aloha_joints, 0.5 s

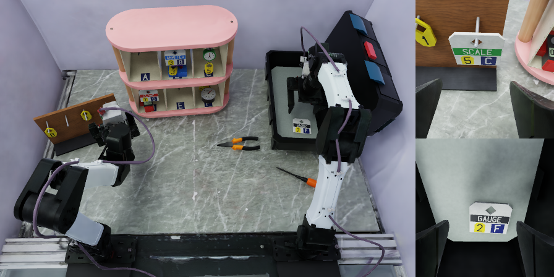R joints -6 128 117 -67 0 -2, 457 -349 107, 24 -1 -97, -6 -100 0, 79. L joints -16 86 25 43 -39 -10, 385 301 117, 89 40 -21, 40 -91 0, 79. Camera -185 13 961, 52 -3 -85, -2 -100 2
[-0.288, 1.505, 0.442, 0.757, -0.684, -0.170, 0.91, -0.105, 2.226, 2.047, -1.177, -0.003, -0.039, 0.91]

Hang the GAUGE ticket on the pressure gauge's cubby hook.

[-0.288, 1.505, 0.442, 0.761, -0.684, -0.162, 0.92, -0.093, 2.409, 2.351, -1.560, 0.004, -0.030, 0.93]
